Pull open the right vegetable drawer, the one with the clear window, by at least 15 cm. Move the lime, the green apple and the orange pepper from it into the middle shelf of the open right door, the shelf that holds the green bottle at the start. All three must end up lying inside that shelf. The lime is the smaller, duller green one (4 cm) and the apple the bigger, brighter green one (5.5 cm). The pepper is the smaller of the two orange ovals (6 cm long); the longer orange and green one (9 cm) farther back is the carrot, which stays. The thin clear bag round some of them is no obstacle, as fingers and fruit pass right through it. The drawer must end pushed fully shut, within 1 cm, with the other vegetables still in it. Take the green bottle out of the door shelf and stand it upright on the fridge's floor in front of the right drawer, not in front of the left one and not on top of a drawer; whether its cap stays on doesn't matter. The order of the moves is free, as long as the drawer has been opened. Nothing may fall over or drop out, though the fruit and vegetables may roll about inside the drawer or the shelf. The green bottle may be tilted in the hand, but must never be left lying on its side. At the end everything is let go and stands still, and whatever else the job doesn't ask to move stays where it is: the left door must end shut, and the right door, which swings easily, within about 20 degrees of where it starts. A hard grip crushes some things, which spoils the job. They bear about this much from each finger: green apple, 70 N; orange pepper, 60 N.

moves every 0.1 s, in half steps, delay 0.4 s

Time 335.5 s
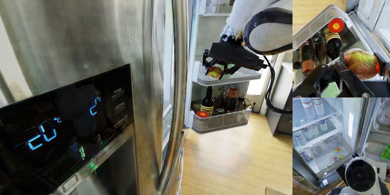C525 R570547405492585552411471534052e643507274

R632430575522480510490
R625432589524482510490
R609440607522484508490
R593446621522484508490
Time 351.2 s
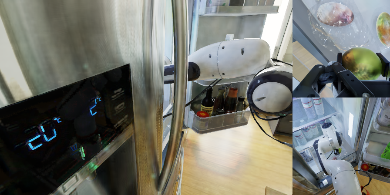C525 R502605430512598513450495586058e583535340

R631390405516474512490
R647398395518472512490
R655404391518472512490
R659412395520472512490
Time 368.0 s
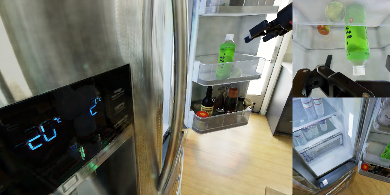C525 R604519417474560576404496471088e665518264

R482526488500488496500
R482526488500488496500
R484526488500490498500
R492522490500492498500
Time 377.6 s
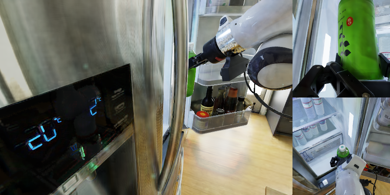C525 R531544400452560564422504438062e646506281

R386540561504506504490
R380552565504506506490
R374562569506506508490
R366576575504504510490
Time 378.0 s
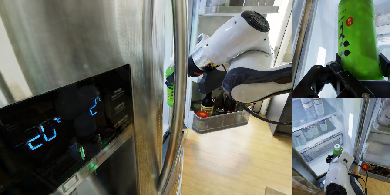C525 R521558405458563565419506441062e632504288

R360588579504504512490
R361592583504502516490
R363594585504500518490
R372592581504498520490
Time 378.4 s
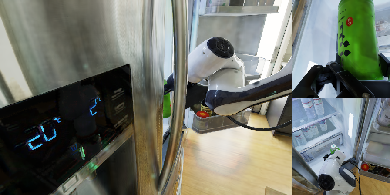C525 R509576410463565566417508445062e618504301

R378588577504496522490
R394572565504496522490
R408556555504494520490
R428518540506496516490
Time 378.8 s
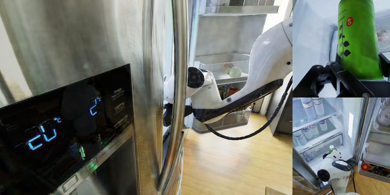C525 R497598418463565566416506447062e605511318

R444482526508496514490
R454456518508496512490
R460460508506496508490
R462458510506496508490
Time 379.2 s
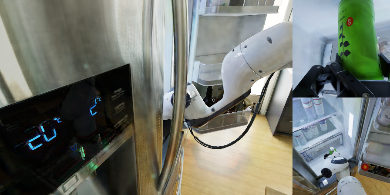C525 R490617424459565565416501446062e596519330

R462456510506496508490
R464456510506496508490
R464456510506496508490
R466460512506498508490
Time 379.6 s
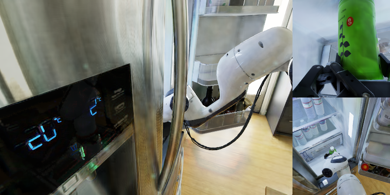C525 R489617425458563565416500446062e594521332

R474470510504498506490
R486484508
R496498504
R502506502
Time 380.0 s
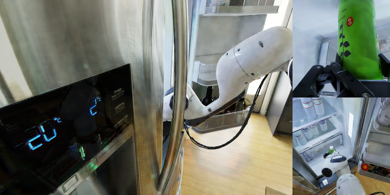C525 R486613425456561566416499445062e593521331

R504506500
R502502500
R502498498
hold
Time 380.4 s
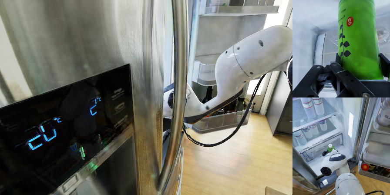C525 R484611426455560566417498445062e593521331

hold
hold
hold
hold
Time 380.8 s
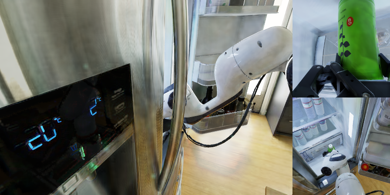C525 R484612426455560566417498445062e593521332

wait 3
R502508498
R502520498502500502490
R502528498
R502534500504502502490
R498532502
R496528502
R494520504
R492514504
R492508506504502500526
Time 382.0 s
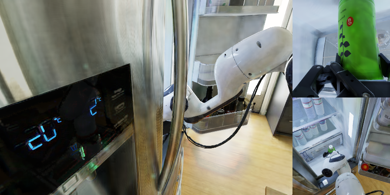C525 R485615426454559566417498444062e592522332

R490508506504502500526
R490506506504502500526
R490508504504502500519
R496518498500502498510
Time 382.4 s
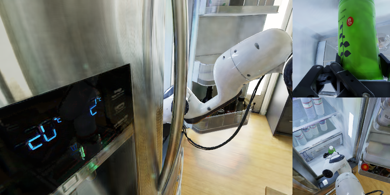C525 R486616425454559566417498444062e592522332

R500526496
R502526496
R504520498
R504512498
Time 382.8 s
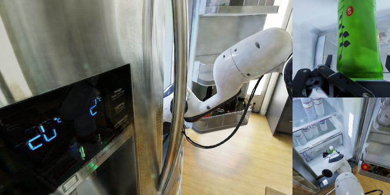C525 R484614427454557568417498445088e592522332

hold
hold
R502496500
R502496500
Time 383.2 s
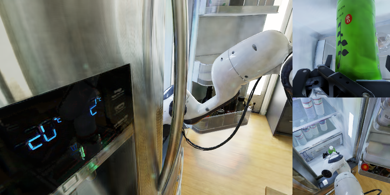C525 R484617426454558567417499445088e591523333

R502496500
R502496500
R502496500
R502496500
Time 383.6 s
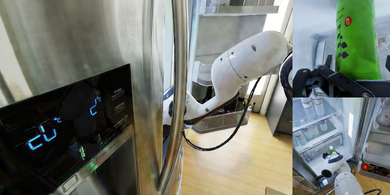C525 R484617426455558567416498445088e591523333

R502496500
hold
R502496500
hold
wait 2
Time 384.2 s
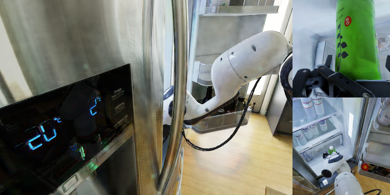C525 R484617426455558567416498445088e591523333

R520480476
R536458452
R554434430496500498500
R565418412494500496500
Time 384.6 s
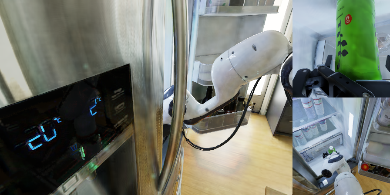C525 R484617426455558568416499445088e592522332

R571408404490498494500
R575406402486498490500
R565424416484498488500
R552444432484500486500
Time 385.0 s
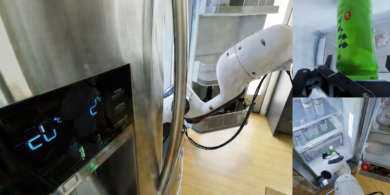C525 R488610421455559567416498445088e596518327

R536472452488498488500
R522496468492498490500
R514512482496500492500
R510516490498502494500
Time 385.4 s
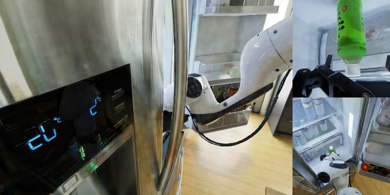C525 R495595411457565562416497445088e605510317

R506514494
R504510494
R502508494
R502506494
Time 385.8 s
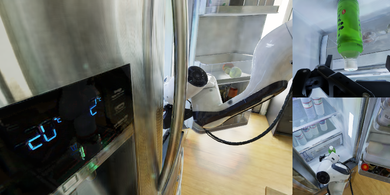C525 R497594408458568560417498444088e608507312

R500504496
hold
hold
hold
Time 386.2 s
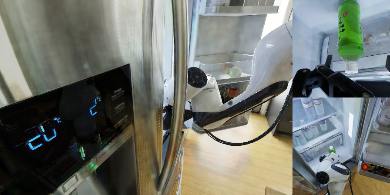C525 R497595407459569560417499445088e608507312

hold
hold
hold
hold
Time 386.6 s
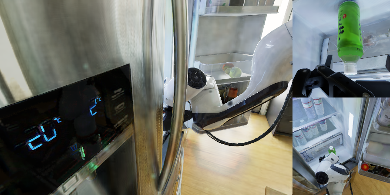C525 R497595407460569560417499445088e608507312

hold
hold
hold
hold
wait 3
